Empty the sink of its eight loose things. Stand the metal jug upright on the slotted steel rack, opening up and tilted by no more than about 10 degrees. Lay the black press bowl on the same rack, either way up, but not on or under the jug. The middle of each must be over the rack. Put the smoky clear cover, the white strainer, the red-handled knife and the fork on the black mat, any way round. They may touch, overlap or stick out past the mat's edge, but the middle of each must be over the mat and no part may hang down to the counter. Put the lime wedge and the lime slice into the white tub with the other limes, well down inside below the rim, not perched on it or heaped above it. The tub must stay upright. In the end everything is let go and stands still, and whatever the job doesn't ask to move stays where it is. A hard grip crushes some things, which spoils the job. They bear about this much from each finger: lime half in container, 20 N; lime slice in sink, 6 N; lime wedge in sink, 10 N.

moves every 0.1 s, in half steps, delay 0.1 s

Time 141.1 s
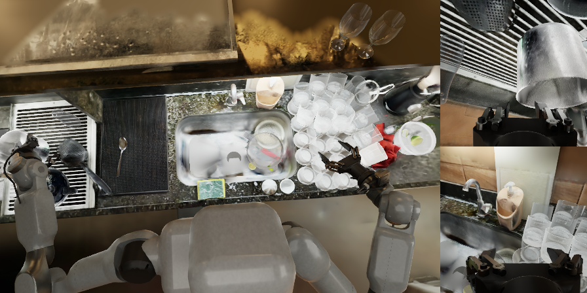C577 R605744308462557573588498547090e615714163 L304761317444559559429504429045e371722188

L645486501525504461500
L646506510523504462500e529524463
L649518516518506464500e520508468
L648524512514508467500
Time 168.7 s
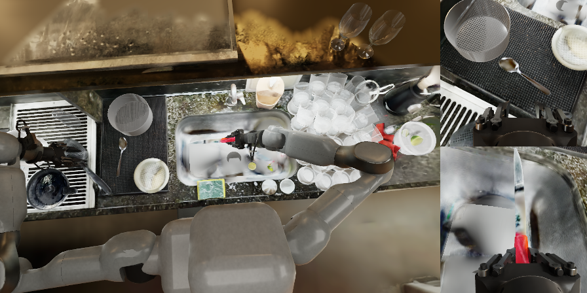C577 R502811330437576515488471595022e619701284 L366759298535593513551493414045e363689204

R362452508519462506490
R360450509522464505490
R358450507524468501490
R359450503524470501490
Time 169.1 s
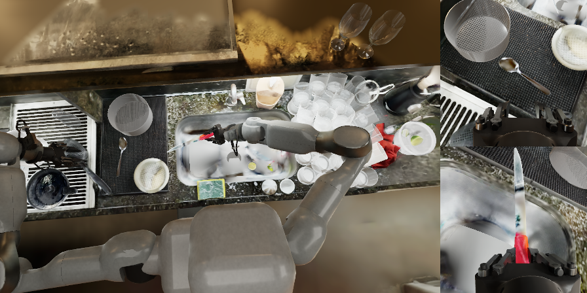C577 R476802332432573510467457584022e604700297 L366759298535593513551493414045e363689204

R357450501526470499490e403500555
R359454501528472499490e397498550
R356456495528476499490
R358462495529476495490
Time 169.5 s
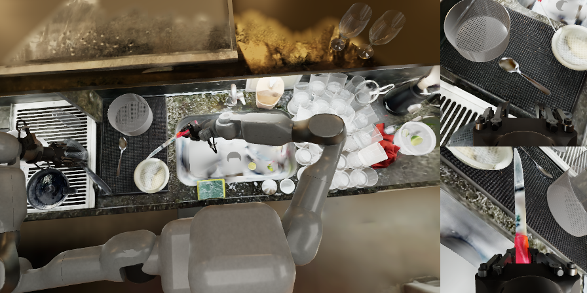C577 R450794333432572512452444568022e584699307 L366759298535593513551493414045e363689204

R366468494529476495490
R378476495529478495490
R408504493525480493490
R430524494523482493490e427522505
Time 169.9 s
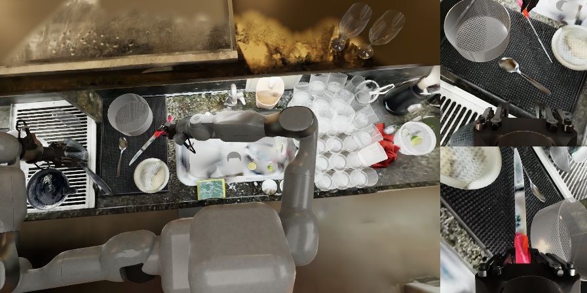C577 R428790333432572516441434547022e565697312 L366759298535593513551493414045e363689204

R464538496513490495490e464538502
R483538492
R497522496
R498508498
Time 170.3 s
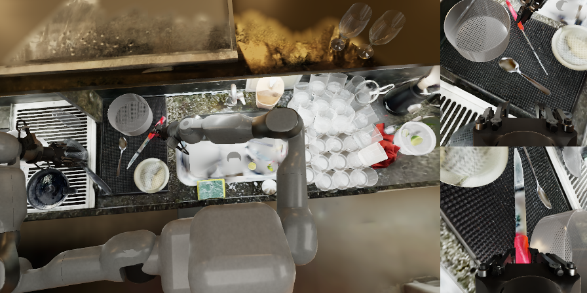C577 R423796333433573517438433541022e558701312 L366759298535593513551493414045e363689204

hold
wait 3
R498500498500498500514
R500498498502498500511
R502498500502500500509
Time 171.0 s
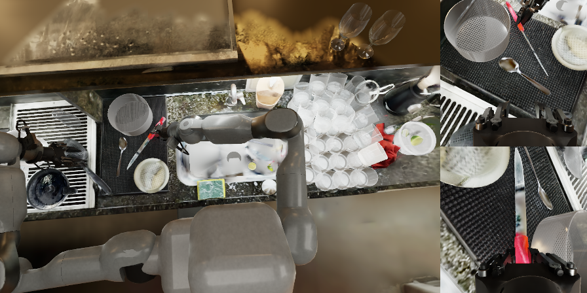C577 R423796333433572516438433540030e558702312 L366759298535593513551493414045e363689204

R502496500
R514472502e524504499
R522448499498502500500e540494499
R547424498492510499500
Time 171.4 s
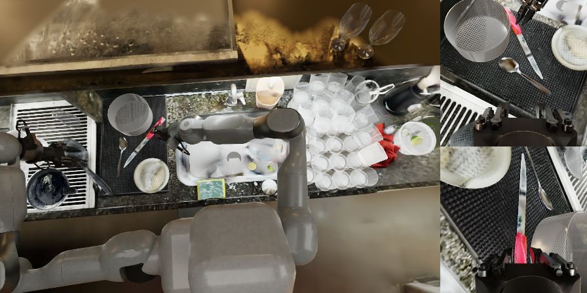C577 R425792332433573516437434541031e562700312 L366759298535593513551493414045e363689204

R569414496487516494500
R604456506481524492500
R627506515477528489500
R645548514476530485500
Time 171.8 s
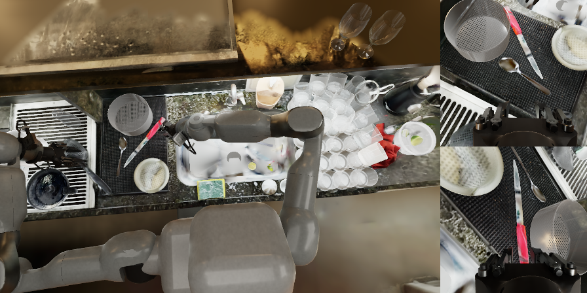C577 R444785331441579515441444559031e576696310 L366759298535593513551493414045e363689204

R643556513478530485500
R640562509477530487500
R642566511477530487500
R642566509477530487500
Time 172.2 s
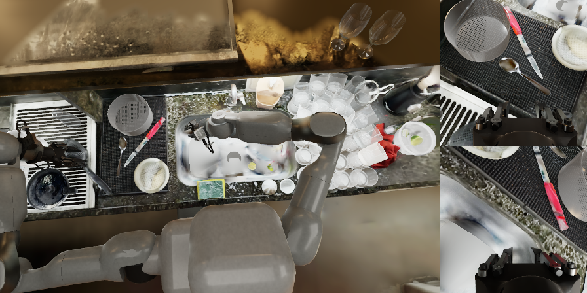C577 R471796334452587513451461577031e592697304 L366759298535593513551493414045e363689204

R642564509479532487500
R642562507481532488500
R642562505481532488500
R644562505481534488500e557498461
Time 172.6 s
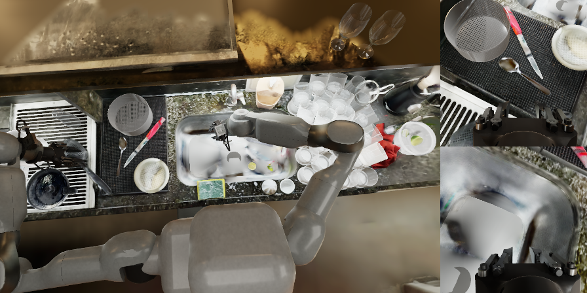C577 R498809335462592510466476591031e605699297 L366759298535593513551493414045e363689204

R644562507483536488500e551496462
R646558512486536486500
R646556510488538486500
R644560507488540486500
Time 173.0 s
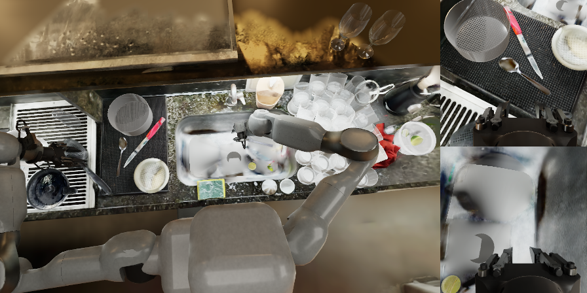C577 R525820337472596508488488599031e614700290 L366759298535593513551493414045e363689204

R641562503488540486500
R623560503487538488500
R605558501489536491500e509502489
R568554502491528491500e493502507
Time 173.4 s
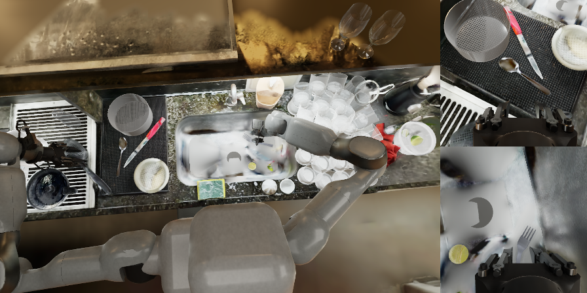C577 R549832337481598506515497599031e619702285 L366759298535593513551493414045e363689204

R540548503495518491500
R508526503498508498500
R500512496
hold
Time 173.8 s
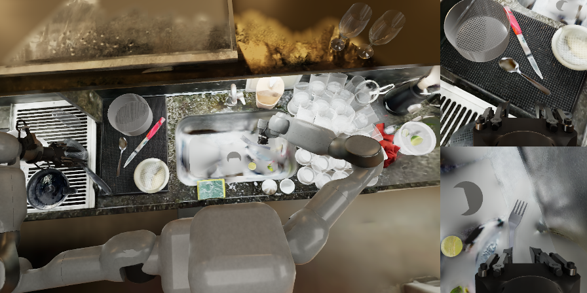C577 R554838337485599505523499597031e618703286 L366759298535593513551493414045e363689204

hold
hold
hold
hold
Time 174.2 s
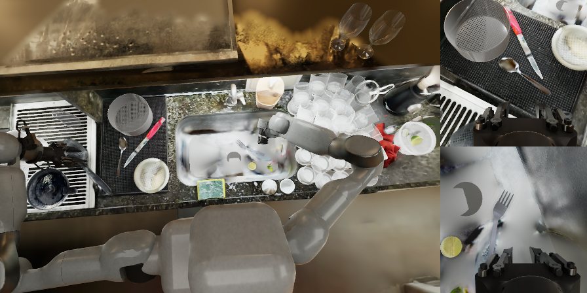C577 R554838337485599505523499597031e618704285 L366759298535593513551493414045e363689204

hold
R482492484503502506500
R466484466506504515500
R455478440503514523500
R458478432503524525500e545496445
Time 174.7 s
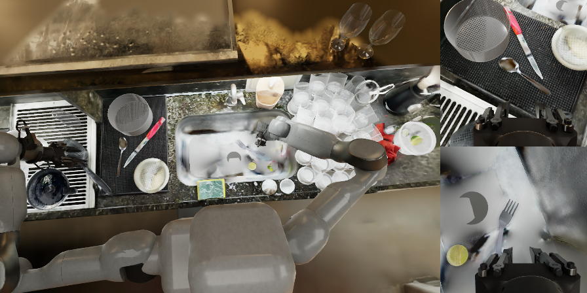C577 R549836334478597508526497597031e621704283 L366759298535593513551493414045e363689204

R471504454502516516500e519498476
R489532474499506506500
R499528494
R501514492
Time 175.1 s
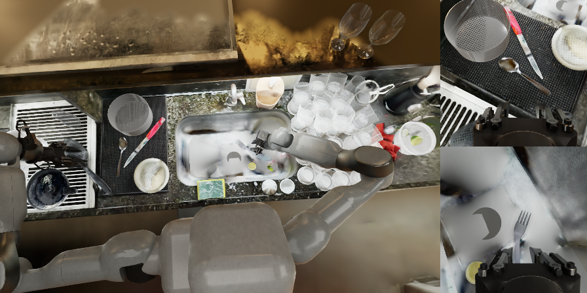C577 R543837327470594512535499594031e624705278 L366759298535593513551493414045e363689204

R502504498
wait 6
R496518500
R494538499
R492546497
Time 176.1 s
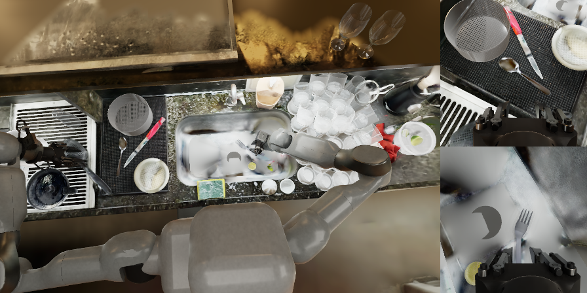C577 R542841327469594513535499594031e623707280 L366759298535593513551493414045e363689204

R492546497
R494534499
R494522499e481500522
R496510502e486494516
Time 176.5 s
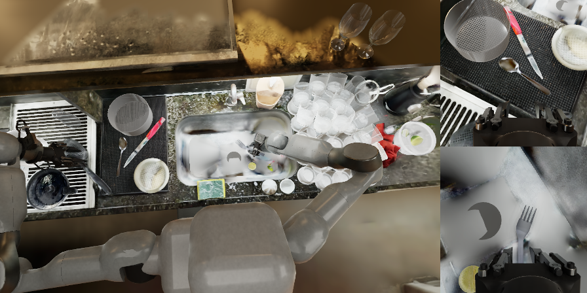C577 R541848327469594512536499593031e620710283 L366759298535593513551493414045e363689204

hold
R504502498
R504502498
R504502498
R504502498
R504502498
R504502498
R504502498500502498469
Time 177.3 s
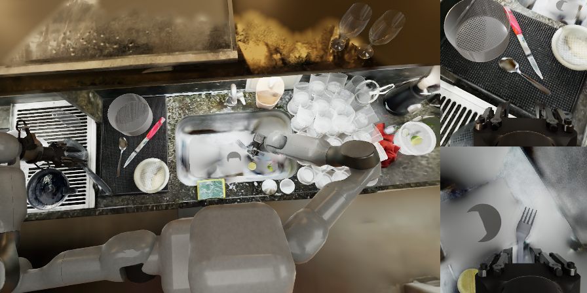C577 R540848328469594512535499594031e619709284 L366759298535593513551493414045e363689204

R504502498500502498469
R500502496498500500479
R497500496500500502492
R498500500500500500492
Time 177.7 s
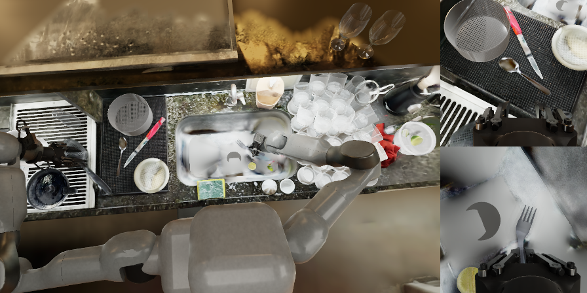C577 R541848327470595512536499593009e619709284 L366759298535593513551493414045e363689204

R498500500500500500492
hold
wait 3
R500472500
R500446500
